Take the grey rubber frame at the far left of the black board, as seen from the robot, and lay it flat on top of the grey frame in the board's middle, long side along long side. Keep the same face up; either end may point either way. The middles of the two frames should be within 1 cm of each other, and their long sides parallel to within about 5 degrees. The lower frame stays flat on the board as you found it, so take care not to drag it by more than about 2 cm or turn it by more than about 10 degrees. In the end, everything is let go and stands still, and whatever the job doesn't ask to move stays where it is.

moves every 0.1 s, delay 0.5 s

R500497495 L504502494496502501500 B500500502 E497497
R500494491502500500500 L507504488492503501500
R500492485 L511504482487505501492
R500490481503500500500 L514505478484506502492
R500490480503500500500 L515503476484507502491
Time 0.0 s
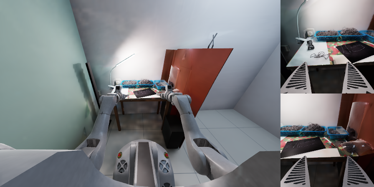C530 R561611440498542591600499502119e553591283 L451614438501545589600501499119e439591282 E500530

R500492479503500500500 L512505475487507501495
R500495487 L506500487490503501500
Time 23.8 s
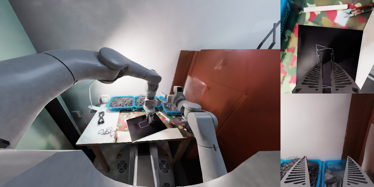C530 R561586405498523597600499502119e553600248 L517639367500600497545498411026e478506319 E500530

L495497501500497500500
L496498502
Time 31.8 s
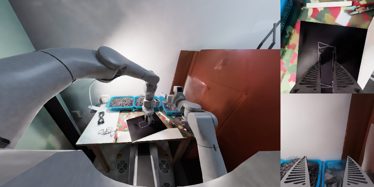C530 R561586405498523597600499502119e553600248 L515641367500600498548498412040e477505319 E500530

hold
hold
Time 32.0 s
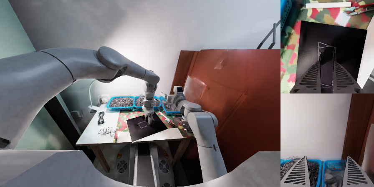C530 R561586405498523597600499502119e553600248 L516640367500600497548497412040e478505319 E500530

L501497501501500500500
L501495501
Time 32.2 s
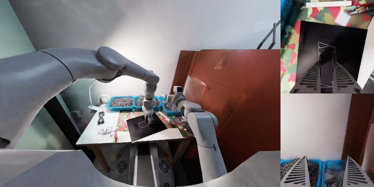C530 R561586405498523597600499502119e553600248 L515641367500600497548498412040e477505319 E500530

L503494501501501501500
L504495501501502501500
L505497502500503500500
L505498503500503500500
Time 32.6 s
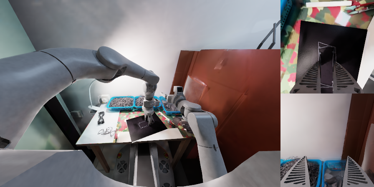C530 R561586405498523597600499502119e553600248 L515640367500600498548498412040e477505319 E500530

L504499503
L502500501
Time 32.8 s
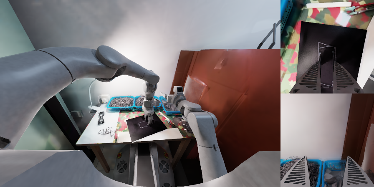C530 R561586405498523597600499502119e553600248 L515640367500600498548498412040e477505319 E500530

hold
hold
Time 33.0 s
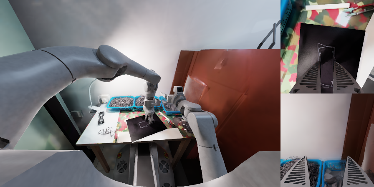C530 R561586405498523597600499502119e553600248 L516639367500600498547499412040e478504319 E500530

L501500502
L501500502
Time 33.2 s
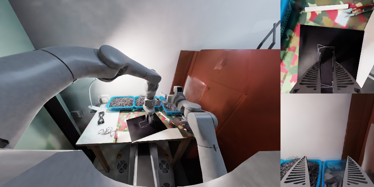C530 R561586405498523597600499502119e553600248 L517639368500600498545499411040e479504318 E500530

hold
hold
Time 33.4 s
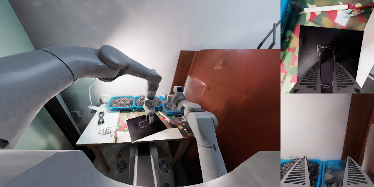C530 R561586405498523597600499502119e553600248 L517639368500600498545499411040e480504318 E500530

hold
L500502501
L499503501
L500503501
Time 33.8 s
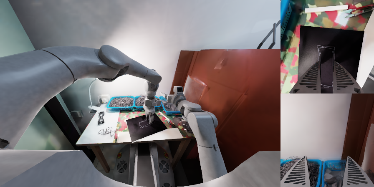C530 R561586405498523597600499502119e553600248 L517639368500600498545499411040e480505318 E500530

L500503500
L500502500
L500502500
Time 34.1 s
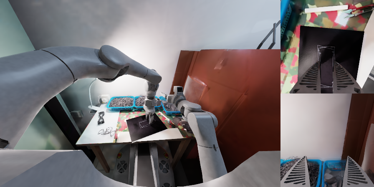C530 R561586405498523597600499502119e553600248 L517639368500600499545499411040e480505318 E500530

hold
hold
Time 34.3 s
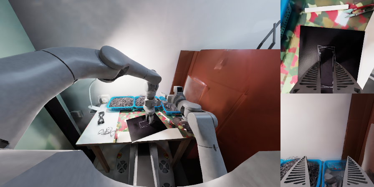C530 R561586405498523597600499502119e553600248 L517639368500600499545499411040e480505318 E500530

hold
hold
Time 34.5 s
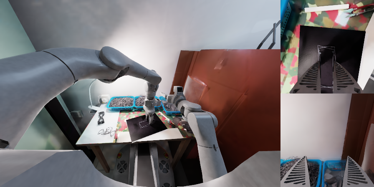C530 R561586405498523597600499502119e553600248 L517640368500600498545499411040e480506318 E500530

L500500500500499500514
L500500500500499500511
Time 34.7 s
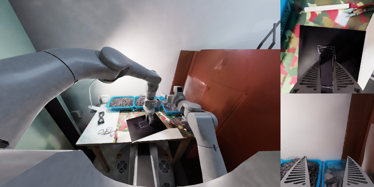C530 R561586405498523597600499502119e553600248 L517640368500600498545499411040e480506318 E500530

L500500499500500500506
L500500498
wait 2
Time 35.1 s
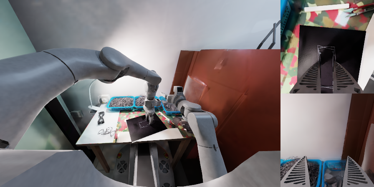C530 R561586405498523597600499502119e553600248 L517640368500600499545499411042e480506318 E500530

L501494500
L500489500
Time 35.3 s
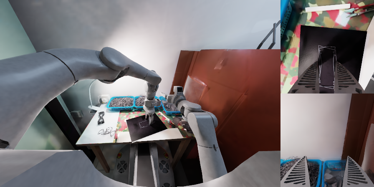C530 R561586405498523597600499502119e553600248 L517640369499600499545499411051e480506318 E500530

L499481500500500500522
L498474500500500500522
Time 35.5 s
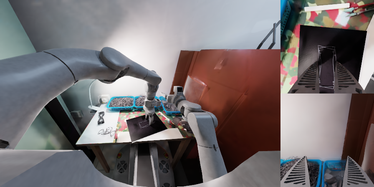C530 R561586405498523597600499502119e553600248 L517640368499600499545499411051e480506318 E500530

L498471500500499501531
L497470500500499501521
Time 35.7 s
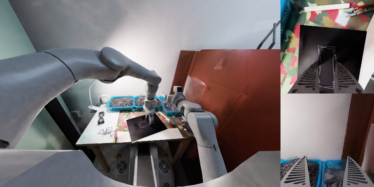C530 R561586405498523597600499502119e553600248 L517640368500600499545499411051e480506318 E500530

L498482500500500500511
L498493500
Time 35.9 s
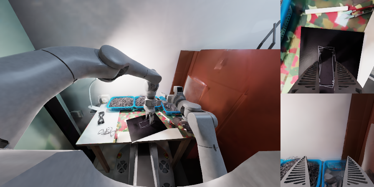C530 R561586405498523597600499502119e553600248 L518637368500600499545499411055e479504318 E500530

hold
hold
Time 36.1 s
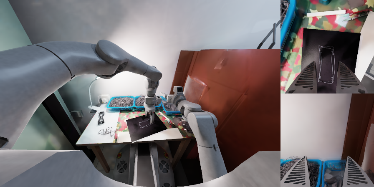C530 R561586405498523597600499502119e553600248 L518632368500600499545499411075e479500318 E500530

hold
hold
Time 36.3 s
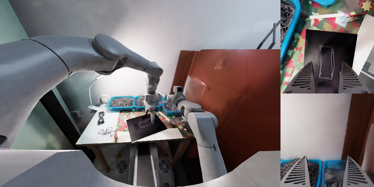C530 R561586405498523597600499502119e553600248 L518627368500600499545499411089e478497317 E500530

hold
hold
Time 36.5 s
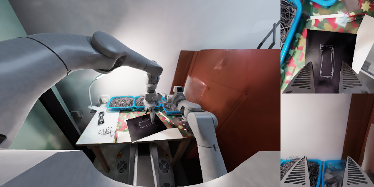C530 R561586405498523597600499502119e553600248 L517626368500600499545499411089e478496317 E500530

hold
hold
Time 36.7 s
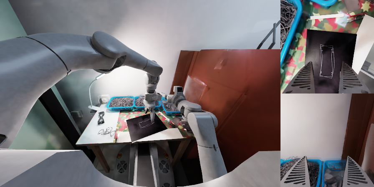C530 R561586405498523597600499502119e553600248 L517626368500600499545499411089e478496317 E500530

hold
hold
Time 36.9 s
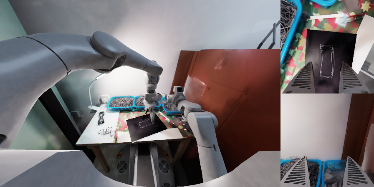C530 R561586405498523597600499502119e553600248 L517626368500600499545499411089e478496317 E500530

hold
hold
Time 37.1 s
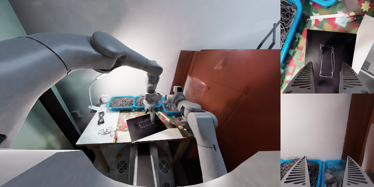C530 R561586405498523597600499502119e553600248 L517626368500600499545499411089e478496317 E500530

hold
hold
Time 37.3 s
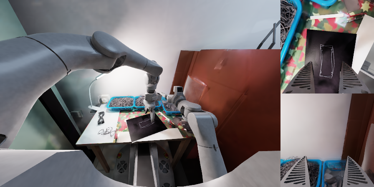C530 R561586405498523597600499502119e553600248 L517626368500600499545499411089e478496317 E500530

done
